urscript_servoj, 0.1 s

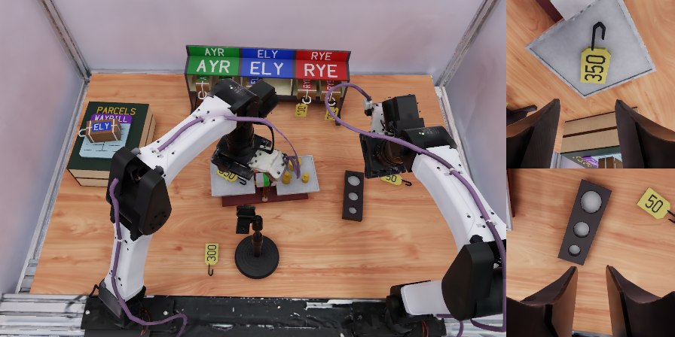R joints 9 80 67 -50 -1 -2, 305 -256 161, 46 8 -88, 20 -98 1, 30. L joints -39 119 114 -83 0 79, 333 82 152, 2 -3 -100, -88 47 -3, 52. Camera -164 16 965, 50 1 -86, 2 -100 0
servoj([0.1625, 1.3980, 1.1733, -0.8698, -0.0258, -0.0315]) # right
rq_move(172) # right
servoj([-0.6849, 2.0775, 1.9855, -1.4543, 0.0058, 1.3772]) # left
rq_move(108) # left

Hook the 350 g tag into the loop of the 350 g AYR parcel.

servoj([0.1644, 1.3972, 1.1893, -0.8670, -0.0384, -0.0426]) # right
servoj([-0.6970, 2.0863, 1.9337, -1.4423, -0.0134, 1.4171]) # left
rq_move(107) # left
